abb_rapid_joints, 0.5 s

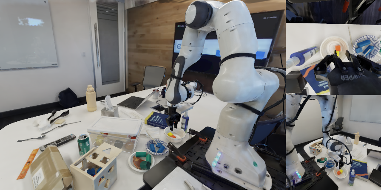R joints -19 27 -5 -149 -14 169 -6, 353 -155 110, -13 -3 -99, 6 100 -4, 42. Camera -93 579 633, 68 -65 -33, -68 -73 4
MoveAbsJ [-18.7,26.7,-5.1,-148.7,-14.4,169.4,-6.5], vmax, fine, tool0;
g_MoveTo 41.6;

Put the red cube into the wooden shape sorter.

MoveAbsJ [-20.9,29.8,-4.3,-147.9,-15.3,173.3,-9.0], vmax, fine, tool0;
g_MoveTo 41.4;
